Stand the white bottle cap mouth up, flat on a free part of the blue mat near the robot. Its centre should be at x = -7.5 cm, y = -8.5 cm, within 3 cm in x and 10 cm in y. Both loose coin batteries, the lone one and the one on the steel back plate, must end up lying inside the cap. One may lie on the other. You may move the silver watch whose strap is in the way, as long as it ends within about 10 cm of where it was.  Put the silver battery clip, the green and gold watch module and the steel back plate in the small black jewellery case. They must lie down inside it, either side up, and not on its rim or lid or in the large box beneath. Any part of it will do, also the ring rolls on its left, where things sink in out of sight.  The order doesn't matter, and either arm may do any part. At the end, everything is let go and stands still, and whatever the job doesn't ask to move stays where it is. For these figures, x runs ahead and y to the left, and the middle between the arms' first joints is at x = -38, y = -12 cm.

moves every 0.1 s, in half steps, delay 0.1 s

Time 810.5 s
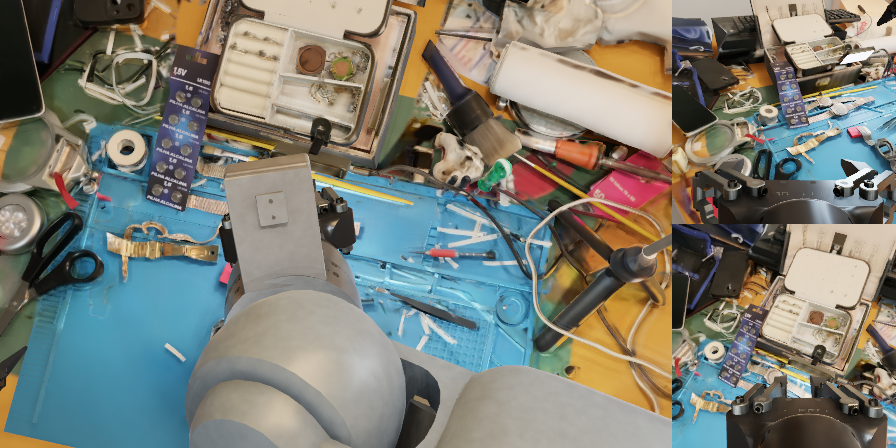C577 R490641293491582556599500515024e579561217 L423662268549556566581500441104e387629128

hold
hold
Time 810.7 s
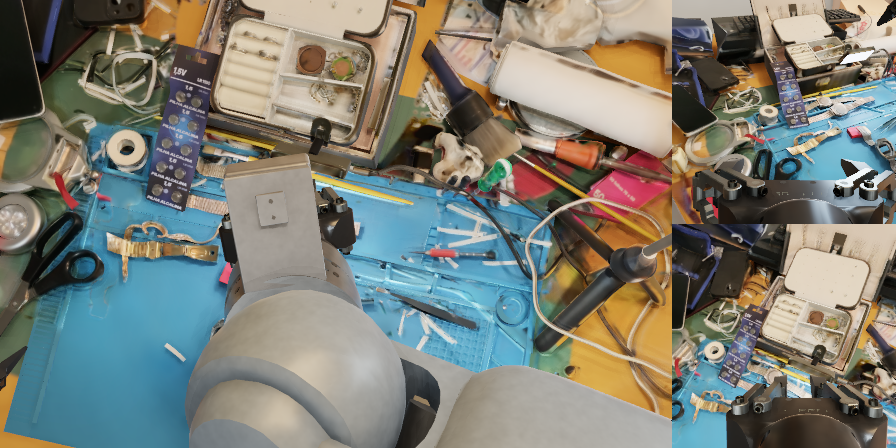C577 R490641293491582556599500515024e579561217 L423662268549556566581500441104e387629128

done
